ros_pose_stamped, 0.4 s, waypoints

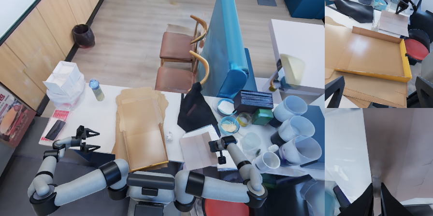R 304 -358 69, 22 5 -97, -26 97 -1, 8. L 226 338 228, 26 -91 -33, -91 -35 24, 90. Camera -101 -42 1186, 51 3 -86, 9 -100 1
right_pose: {position: {x: 0.3041, y: -0.3583, z: 0.0692}, orientation: {x: -0.129, y: 0.985, z: 0.009, w: 0.111}}
right_gripper: {position: 0.0082}
left_pose: {position: {x: 0.2264, y: 0.3376, z: 0.2278}, orientation: {x: 0.710, y: -0.402, z: 0.414, w: 0.404}}
left_gripper: {position: 0.0895}

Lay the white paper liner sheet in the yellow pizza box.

right_pose: {position: {x: 0.2934, y: -0.2866, z: 0.2097}, orientation: {x: -0.126, y: 0.984, z: 0.008, w: 0.122}}
right_gripper: {position: 0.0000}
left_gripper: {position: 0.0897}
